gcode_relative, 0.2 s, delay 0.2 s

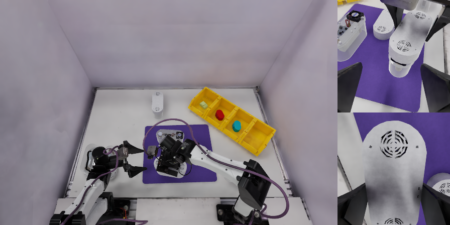R 185 18 108, 3 41 -91, 99 -12 -2, 70. L 198 150 146, 28 -96 -7, -96 -28 8, 87. Camera -83 6 989, 55 3 -84, 4 -100 -1

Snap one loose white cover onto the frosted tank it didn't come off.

T1 G91 G1 X-0.6 Y0.3 Z-3.4 A0.0 B0.0 C0.0 S29.7
T2 G91 G1 X0.0 Y0.0 Z0.0 A0.0 B0.0 C0.0 S87.1
